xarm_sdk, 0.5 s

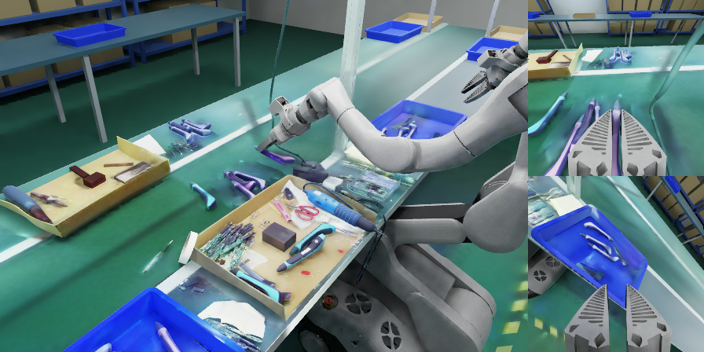R 286 -522 195, 56 -14 -82, 49 -74 46, 40. L 760 161 99, 69 -6 -72, -9 -100 0, 18. Camera -33 1182 792, 52 -67 -53, -79 -61 0
right.set_servo_cartesian([285.8, -522.2, 195.2, 150.5, -20.2, 44.7])
right.set_gripper_position(287)
left.set_servo_cartesian([759.5, 160.8, 98.6, 180.0, -44.2, -5.0])
left.set_gripper_position(128)

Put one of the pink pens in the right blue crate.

right.set_servo_cartesian([285.8, -522.2, 195.2, 150.5, -20.2, 44.8])
right.set_gripper_position(294)
left.set_servo_cartesian([708.2, 123.6, 100.3, 180.2, -45.8, -14.0])
left.set_gripper_position(0)
